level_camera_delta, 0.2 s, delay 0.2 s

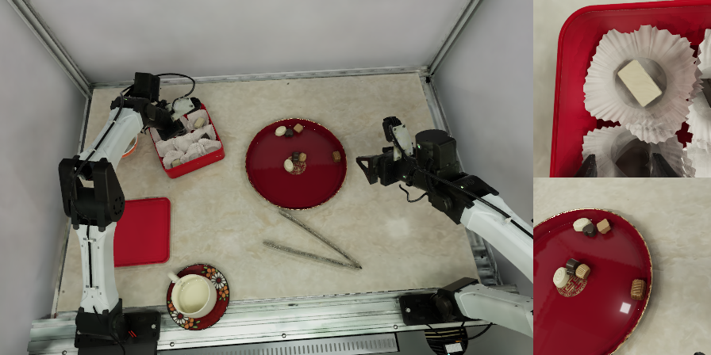R 262 744 378, -44 64 63, 89 20 42, 77. L -269 889 561, 27 89 37, 50 20 -84, 37. Camera 927, 0 92 40, 100 0 0

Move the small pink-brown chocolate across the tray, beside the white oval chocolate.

R465531535494513500469 L501449505501500499499
